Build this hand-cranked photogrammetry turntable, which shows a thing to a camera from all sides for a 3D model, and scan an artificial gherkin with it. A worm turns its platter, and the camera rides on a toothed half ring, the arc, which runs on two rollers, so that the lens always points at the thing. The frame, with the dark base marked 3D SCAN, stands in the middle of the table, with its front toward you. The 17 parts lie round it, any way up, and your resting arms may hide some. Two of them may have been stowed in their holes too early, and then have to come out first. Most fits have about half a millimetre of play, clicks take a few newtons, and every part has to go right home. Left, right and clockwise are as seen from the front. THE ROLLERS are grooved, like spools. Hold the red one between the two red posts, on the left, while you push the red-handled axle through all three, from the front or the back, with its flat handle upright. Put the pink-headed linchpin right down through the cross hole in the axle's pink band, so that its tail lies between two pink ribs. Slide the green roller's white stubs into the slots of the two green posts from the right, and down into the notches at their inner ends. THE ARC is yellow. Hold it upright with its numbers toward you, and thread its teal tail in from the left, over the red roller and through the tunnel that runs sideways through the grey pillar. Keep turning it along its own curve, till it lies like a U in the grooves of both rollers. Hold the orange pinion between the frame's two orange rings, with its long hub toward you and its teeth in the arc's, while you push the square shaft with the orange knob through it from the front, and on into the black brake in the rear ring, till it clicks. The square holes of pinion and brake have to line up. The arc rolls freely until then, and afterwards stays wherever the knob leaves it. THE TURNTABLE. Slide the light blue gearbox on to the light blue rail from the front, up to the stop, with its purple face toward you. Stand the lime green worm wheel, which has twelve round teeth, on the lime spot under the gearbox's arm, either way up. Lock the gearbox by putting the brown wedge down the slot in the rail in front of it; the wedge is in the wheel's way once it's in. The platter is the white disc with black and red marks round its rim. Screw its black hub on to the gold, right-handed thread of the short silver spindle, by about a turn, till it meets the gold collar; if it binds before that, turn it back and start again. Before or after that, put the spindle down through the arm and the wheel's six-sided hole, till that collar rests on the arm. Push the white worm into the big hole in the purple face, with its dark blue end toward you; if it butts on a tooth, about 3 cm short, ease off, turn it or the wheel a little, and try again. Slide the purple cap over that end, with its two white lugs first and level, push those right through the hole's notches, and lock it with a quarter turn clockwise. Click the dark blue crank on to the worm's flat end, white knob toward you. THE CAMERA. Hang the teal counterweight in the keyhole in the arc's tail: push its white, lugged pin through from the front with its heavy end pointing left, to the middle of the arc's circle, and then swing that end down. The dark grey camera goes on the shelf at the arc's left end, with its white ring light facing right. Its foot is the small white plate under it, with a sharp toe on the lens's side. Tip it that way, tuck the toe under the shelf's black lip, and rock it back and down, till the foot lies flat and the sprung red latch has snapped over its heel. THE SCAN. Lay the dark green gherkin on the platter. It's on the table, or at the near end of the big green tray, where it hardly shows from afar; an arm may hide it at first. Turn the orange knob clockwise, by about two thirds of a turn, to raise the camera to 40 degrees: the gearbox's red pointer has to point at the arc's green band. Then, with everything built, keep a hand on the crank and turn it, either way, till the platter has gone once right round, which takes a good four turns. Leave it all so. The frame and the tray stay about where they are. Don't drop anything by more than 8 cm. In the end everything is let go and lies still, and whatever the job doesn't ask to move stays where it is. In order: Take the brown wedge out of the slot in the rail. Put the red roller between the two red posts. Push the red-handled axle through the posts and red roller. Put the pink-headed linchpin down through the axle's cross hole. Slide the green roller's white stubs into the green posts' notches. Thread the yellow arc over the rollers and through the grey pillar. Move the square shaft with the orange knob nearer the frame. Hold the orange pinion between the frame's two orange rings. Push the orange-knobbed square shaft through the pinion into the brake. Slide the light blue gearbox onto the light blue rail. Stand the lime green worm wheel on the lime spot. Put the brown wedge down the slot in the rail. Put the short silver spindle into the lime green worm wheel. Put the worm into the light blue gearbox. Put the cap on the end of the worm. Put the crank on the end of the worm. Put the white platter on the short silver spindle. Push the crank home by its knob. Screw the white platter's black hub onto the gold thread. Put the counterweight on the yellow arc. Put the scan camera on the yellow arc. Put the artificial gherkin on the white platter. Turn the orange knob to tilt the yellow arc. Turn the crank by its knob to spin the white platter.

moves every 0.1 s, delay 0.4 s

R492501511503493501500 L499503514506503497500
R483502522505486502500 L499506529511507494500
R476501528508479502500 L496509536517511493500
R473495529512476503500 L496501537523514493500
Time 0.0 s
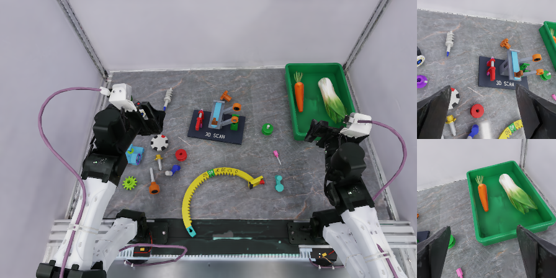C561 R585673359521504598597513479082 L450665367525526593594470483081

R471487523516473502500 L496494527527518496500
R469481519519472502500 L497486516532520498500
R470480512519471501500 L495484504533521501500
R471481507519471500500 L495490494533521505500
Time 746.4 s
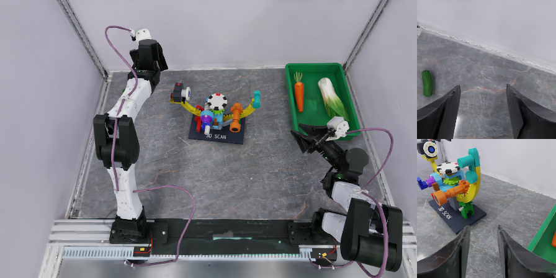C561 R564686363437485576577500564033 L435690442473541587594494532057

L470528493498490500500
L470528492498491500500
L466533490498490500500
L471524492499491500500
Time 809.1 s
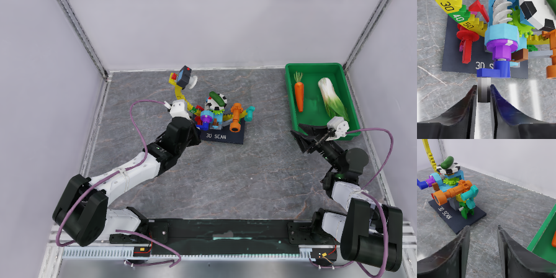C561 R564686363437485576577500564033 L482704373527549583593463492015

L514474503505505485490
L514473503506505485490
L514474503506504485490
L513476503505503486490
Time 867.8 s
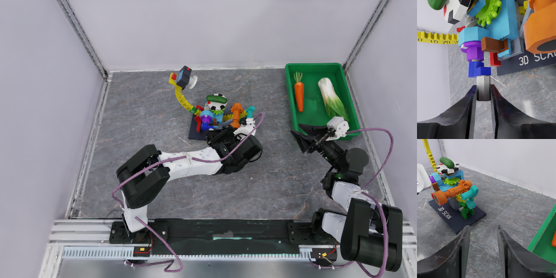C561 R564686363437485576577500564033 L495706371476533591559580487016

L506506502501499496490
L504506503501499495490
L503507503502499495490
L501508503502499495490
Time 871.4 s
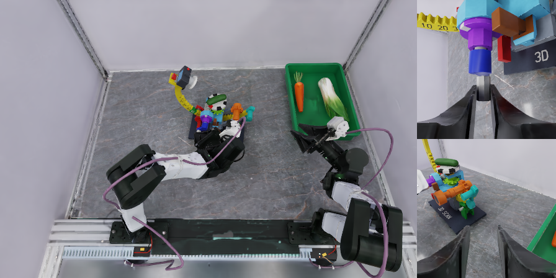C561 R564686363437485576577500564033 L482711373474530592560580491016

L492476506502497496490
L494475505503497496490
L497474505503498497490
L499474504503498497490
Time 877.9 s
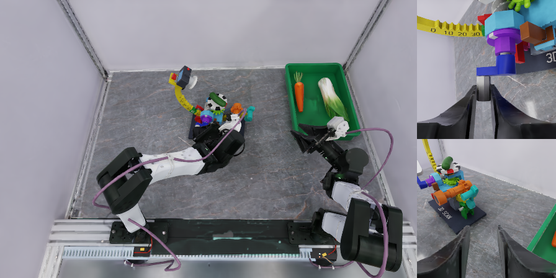C561 R564686363437485576577500564033 L483700373475531592558580488016

L521504499502499496490
L521508499502499497490
L520511498502499497490
L519514499
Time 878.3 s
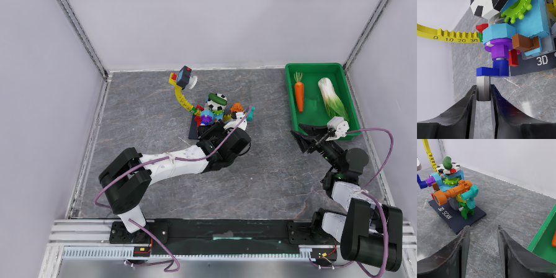C561 R564686363437485576577500564033 L488698372478534592561578486016

L518517499501499498490
L515519499
L513522500500498499490
L508524501
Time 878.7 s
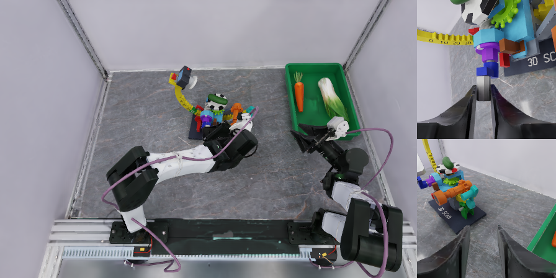C561 R564686363437485576577500564033 L492700372478534591561578486016

L504525502500497500490
L500525503
L497526503
L494525504501498500490
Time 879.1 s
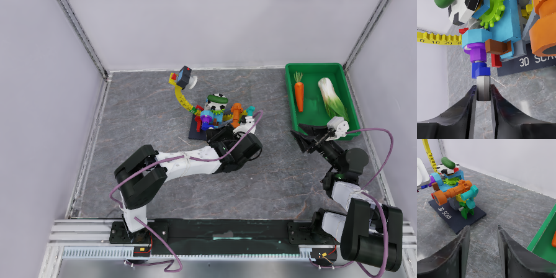C561 R564686363437485576577500564033 L495704371476533591560579487016

L491525504501497501490
L490525505501497502490
L490522504500498503490
L488521504500498503490
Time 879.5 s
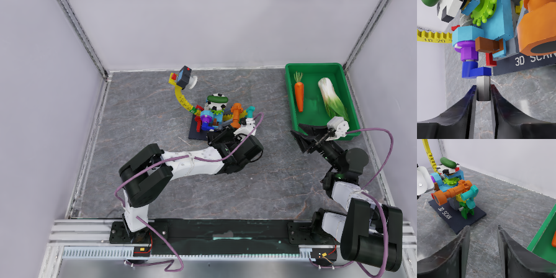C561 R564686363437485576577500564033 L495707371476533591561578488016

L487519505499498503490
L485518505499498504490
L485516505499498504490
L486514505499498504490
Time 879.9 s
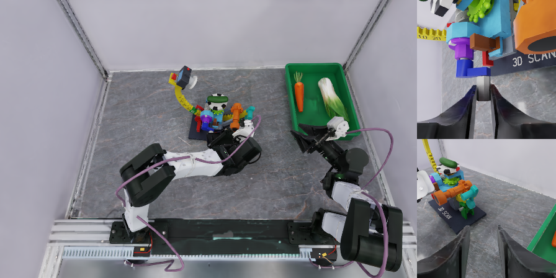C561 R564686363437485576577500564033 L494710371475532592562577490016

L489512504499498503490
L491510504499499503490
L491510504499499503490
L491510504499499503490
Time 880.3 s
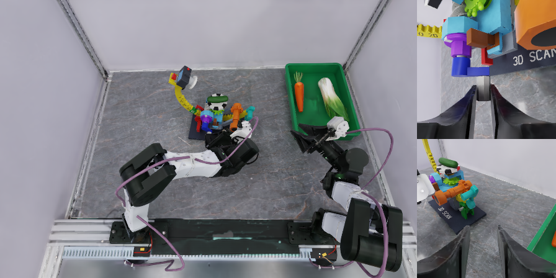C561 R564686363437485576577500564033 L492712372474532591562578490016

L491510504499498503490
L492510504499498503490
L491510504499498503490
L486511504499498503490
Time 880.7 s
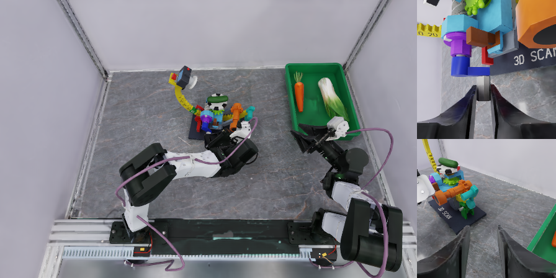C561 R564686363437485576577500564033 L492712372474531592562578491016

L480511505499498503490
L475509506500498503490
L474504506500498502490
L478498506
L479495506501499500490
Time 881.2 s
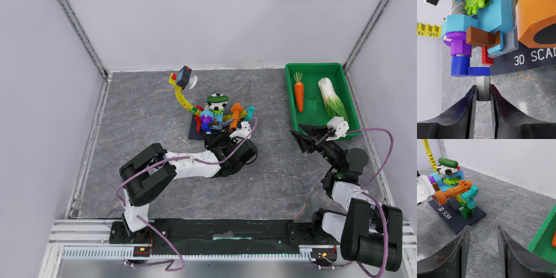C561 R564686363437485576577500564033 L491713372474531591561579491016

L481492506
L482490507501500498490
L485487506
L488485506501500497490
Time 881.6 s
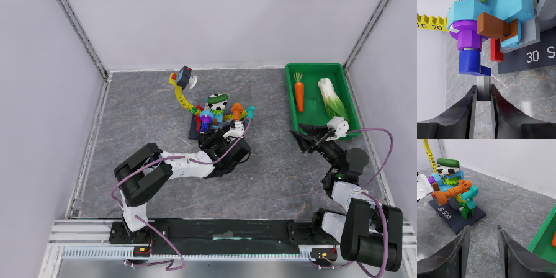C561 R564686363437485576577500564033 L484712373471529591560580493016

L492484505501500497490
L496484504501501497490
L500484504500501497490
L503482503500501497490
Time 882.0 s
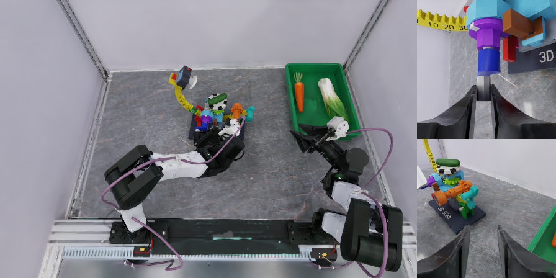C561 R564686363437485576577500564033 L481707373472529592560580493016

L507482502
L511482501500501496490
L515483500501501495490
L519486499501501494490
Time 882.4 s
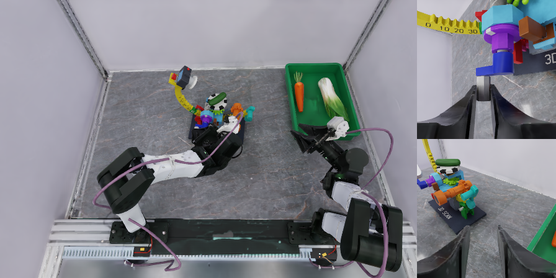C561 R564686363437485576577500564033 L481704373474530592561579491016

L521490499501500494490
L522495498501500495490
L521501498501499497490
L521504498
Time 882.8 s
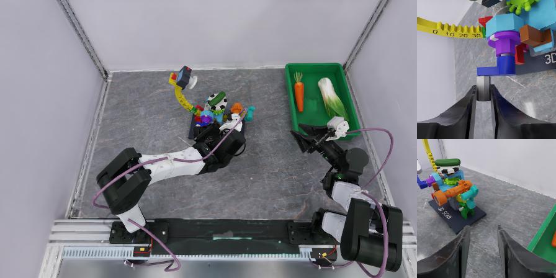C561 R564686363437485576577500564033 L484700373476531592560579489016

L521508498501499498490
L520512498
L519515498501499498490
L517519498501499499490
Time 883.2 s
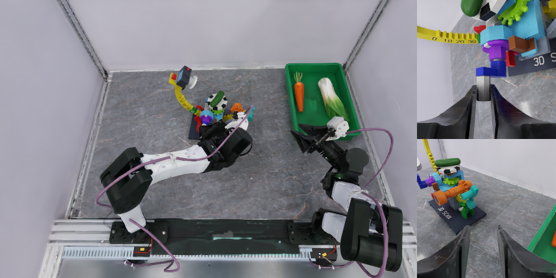C561 R564686363437485576577500564033 L490699372478534592561578486016

L514521499
L512524499500498500490
L506525501
L502526502501497500490
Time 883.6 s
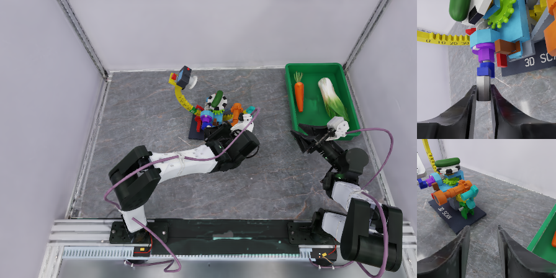C561 R564686363437485576577500564033 L493701371477534591561578486016

L498526503
L494528503501497500490
L489529504501497501490
L485529505501497502490
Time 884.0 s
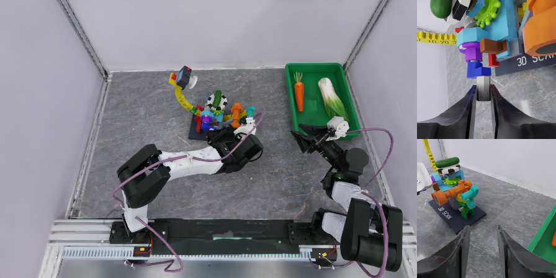C561 R564686363437485576577500564033 L495705371476534591560579487016

L480526506501497502490
L476522506501497503490
L474515506500497504490
L475508506501497503490
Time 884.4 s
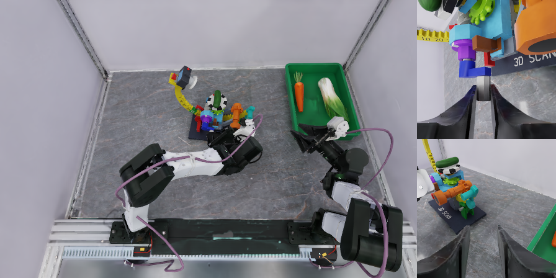C561 R564686363437485576577500564033 L494709371476532591562578489016

L478502506
L477498507
L478494507501499500490
L480492507
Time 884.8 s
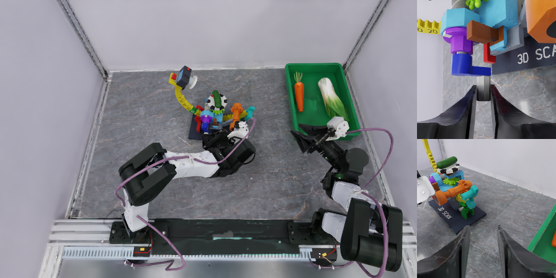C561 R564686363437485576577500564033 L488713372472530591560579492016

L483489507501500498490
L486487506
L489485506501500497490
L491484506501500497490
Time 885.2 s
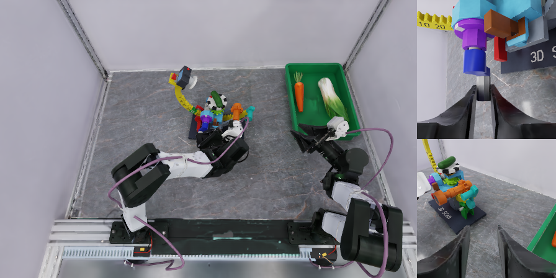C561 R564686363437485576577500564033 L483711373471529591560580493016

L496484505501501497490
L500483503501501496490
L504482503501501496490
L508481502500501497490
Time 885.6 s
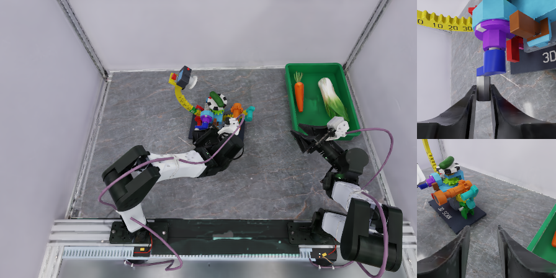C561 R564686363437485576577500564033 L481706373473529592560580493016

L512482501500501497490
L516483500501501496490
L518488499501500495490
L518493499501500495490
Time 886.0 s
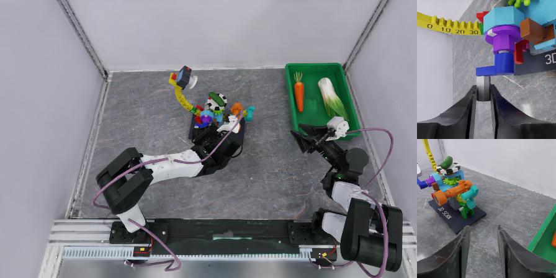C561 R564686363437485576577500564033 L482703373475530592560579490016

L516497499501499496490
L511500500501498498490
L511501500502498498490
L511503500502498499490
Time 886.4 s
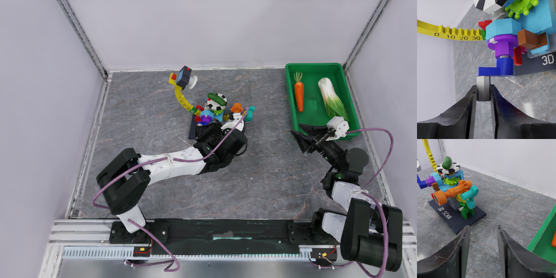C561 R564686363437485576577500564033 L486699373478532592561578487016

L513504500502498499490
L514505499502497499490
L511505500502497499490
L508504500503498498490
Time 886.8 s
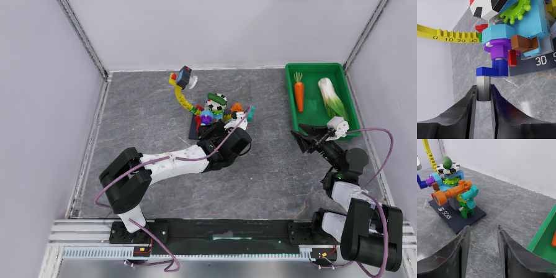C561 R564686363437485576577500564033 L488698372477533592561578486016

L505504501503498498490
L504504501503498498490
L504504501503498498490
L504504501503498498490
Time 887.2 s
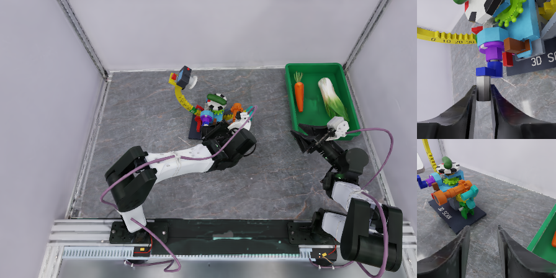C561 R564686363437485576577500564033 L490699372476533591560579487016

L504504501502499498490
L504503501
L504503501
L502502501501499499529
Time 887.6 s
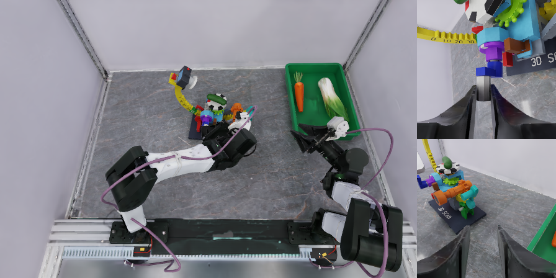C561 R564686363437485576577500564033 L490699372476533591561578488016

L499500501500500500529
L498500501500500501525
L495504498498500503500
L494506497497500504500
